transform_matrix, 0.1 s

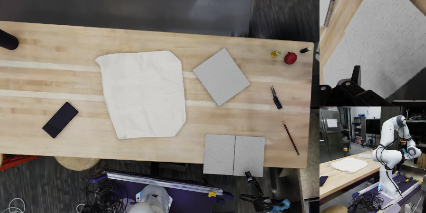R 209 -418 5, 81 31 -49, -25 -57 -78, 88. Camera 456 54 939, 0 -3 -100, 12 -99 3
matrix: 0.524 -0.253 0.813 0.209 -0.758 -0.574 0.310 -0.418 0.388 -0.779 -0.492 0.005; gripper: 0.088

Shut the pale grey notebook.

matrix: 0.502 -0.267 0.823 0.215 -0.763 -0.585 0.275 -0.427 0.408 -0.766 -0.497 0.005
